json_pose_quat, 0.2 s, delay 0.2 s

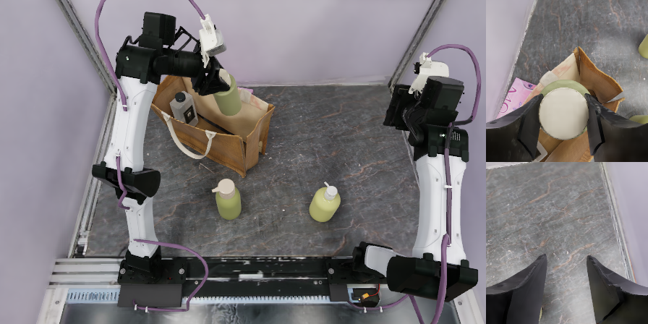R 332 -371 348, 85 -16 -50, -18 -98 0, 43. L 404 79 405, 28 -86 -42, -96 -22 -17, 47. Camera -171 18 979, 50 2 -87, 0 -100 -2
{"right": {"position": [0.332, -0.371, 0.348], "rotation": [0.046, 0.863, -0.080, 0.496], "gripper": 0.043}, "left": {"position": [0.404, 0.079, 0.405], "rotation": [0.275, 0.631, -0.559, 0.462], "gripper": 0.047}}

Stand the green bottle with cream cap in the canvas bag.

{"right": {"rotation": [0.046, 0.864, -0.079, 0.496], "gripper": 0.044}, "left": {"position": [0.410, 0.070, 0.336], "rotation": [0.325, 0.625, -0.593, 0.389], "gripper": 0.001}}
